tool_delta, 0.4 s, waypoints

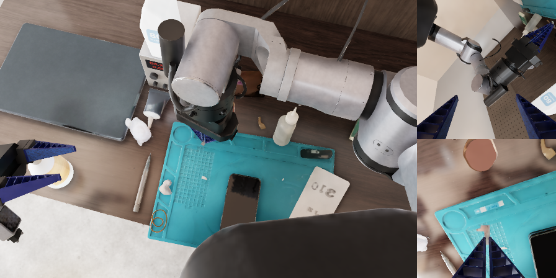R -7 718 252, -1 100 0, 88 0 -48, 6. L -216 534 148, 99 -1 11, -7 70 71, 82. Camera 777, 0 94 33, 100 0 0

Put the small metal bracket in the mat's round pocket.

R497454520500501555494 L500500500500500500501
